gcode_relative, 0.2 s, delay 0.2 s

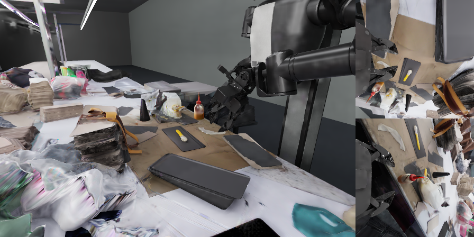R 157 -335 82, 62 -23 -75, -35 -94 0, 85. L 339 72 113, 23 -47 -85, 37 -76 53, 42. Camera 724 773 411, -29 -90 -32, -95 31 0

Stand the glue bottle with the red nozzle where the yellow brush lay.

M2
